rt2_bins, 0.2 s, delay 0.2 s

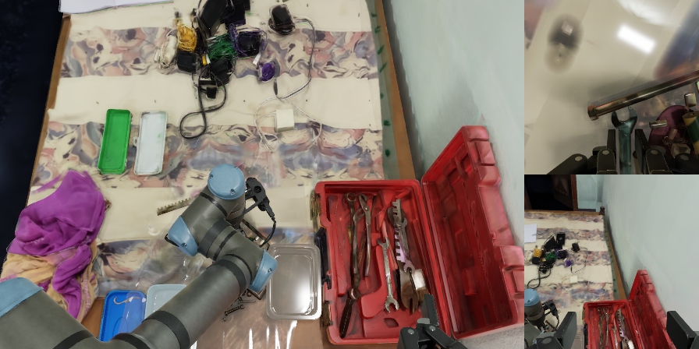R 256 -225 727, 81 -18 -56, -14 -98 11, 88. L 564 51 16, 0 1 -100, -88 -48 0, 22. Camera 195 -25 1153, 42 -1 -91, -1 -100 0

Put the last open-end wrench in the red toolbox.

0 128 128 128 128 128 128 0 128 128 128 128 128 128 255
